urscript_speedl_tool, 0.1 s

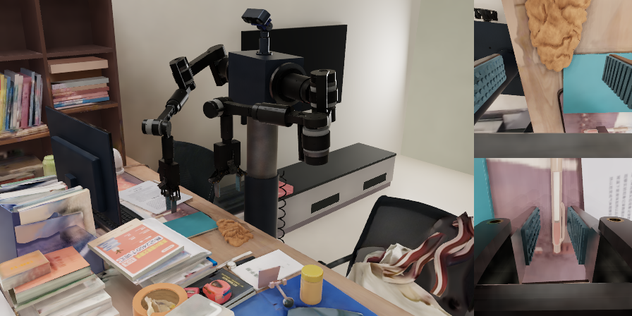R -274 834 1680, 0 100 0, -65 0 76, 26. L -34 713 1558, 1 100 1, -83 1 -56, 84. Base. Head 0 49. Camera 863, 0 34 94, 100 0 0

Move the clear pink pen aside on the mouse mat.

speedl(in_tool([0.006, 0.003, 0.001, 0.00, 0.00, 0.00]), a=5) # right
rq_move(196) # right
speedl(in_tool([0.000, 0.000, 0.000, 0.00, 0.00, 0.00]), a=5) # left
rq_move(0) # left
set_base([0.000, 0.000, 0.00])
set_head([0.00, 0.00])
